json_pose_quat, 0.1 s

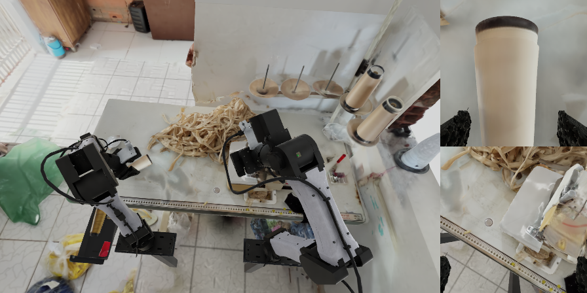R 210 -103 316, 43 25 -87, 50 -87 0, 94. L 286 343 28, 28 -46 -84, -82 -57 3, 67. Camera -138 -25 926, 53 1 -85, 7 -100 3
{"right": {"position": [0.210, -0.103, 0.316], "rotation": [0.067, -0.933, -0.248, -0.251], "gripper": 0.094}, "left": {"position": [0.286, 0.343, 0.028], "rotation": [0.144, 0.853, -0.439, 0.240], "gripper": 0.067}}

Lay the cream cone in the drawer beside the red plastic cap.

{"left": {"position": [0.291, 0.346, 0.020], "rotation": [0.129, 0.860, -0.428, 0.248], "gripper": 0.068}}
